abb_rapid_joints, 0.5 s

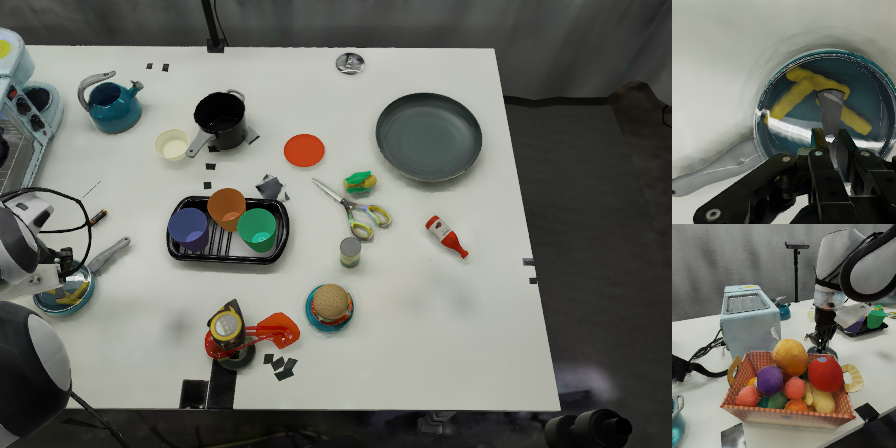R joints 7 41 8 -103 -9 145 21, 630 169 51, 1 2 -100, 0 100 2, 13. Camera 135 -248 974, 43 -14 -89, -31 -95 0
MoveAbsJ [6.9,40.5,8.1,-102.7,-8.8,144.6,20.8], vmax, fine, tool0;
g_MoveTo 13.3;

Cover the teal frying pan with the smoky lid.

MoveAbsJ [7.7,38.5,7.7,-102.6,-9.3,142.0,21.5], vmax, fine, tool0;
g_MoveTo 50.1;
